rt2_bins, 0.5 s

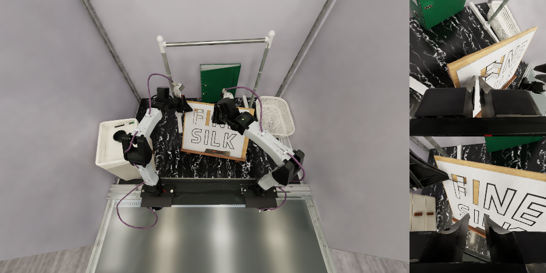R 337 -46 298, 76 32 -57, 18 -94 -29, 29. L 444 106 253, 48 -77 -43, -59 -64 48, 4. Camera -175 0 959, 51 2 -86, 0 -100 -2

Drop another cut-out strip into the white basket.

0 153 153 117 129 128 127 169 128 128 128 128 128 128 242
